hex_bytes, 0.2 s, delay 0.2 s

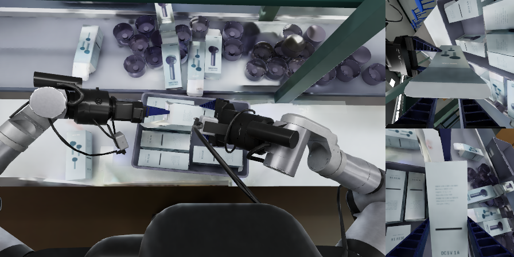R 42 642 203, -66 64 39, 16 -39 91, 61. L -64 617 209, 88 48 6, -46 79 41, 33. Camera 884, 3 97 25, 100 -3 0

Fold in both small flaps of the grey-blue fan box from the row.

80080080080080080071281480271B800800800B60
